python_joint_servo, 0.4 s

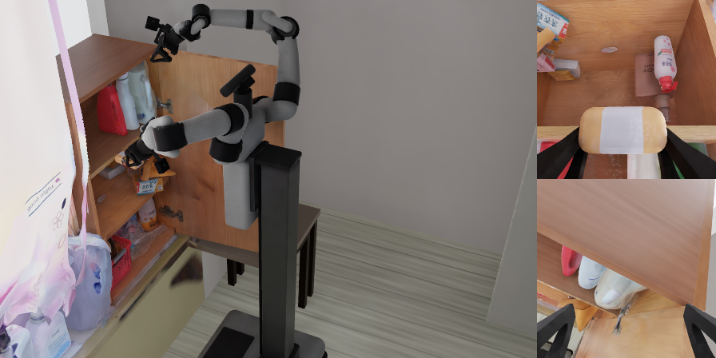R joints -149 54 -101 -98 122 50 10, 389 -145 591, 78 3 -62, 31 -88 36, 89. L joints -103 72 -102 -135 -59 -13 -44, 356 107 291, 61 -8 -79, 12 99 -1, 53. Camera -838 1714 1545, 32 -76 -56, -92 -39 0
right.servo_j([-2.600, 0.940, -1.768, -1.712, 2.130, 0.875, 0.182])
right.gripper.move(0.089)
left.servo_j([-1.797, 1.258, -1.786, -2.363, -1.028, -0.234, -0.765])
left.gripper.move(0.053)

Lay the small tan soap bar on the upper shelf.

left.servo_j([-1.785, 1.160, -1.615, -2.170, -0.873, -0.337, -0.796])
left.gripper.move(0.038)
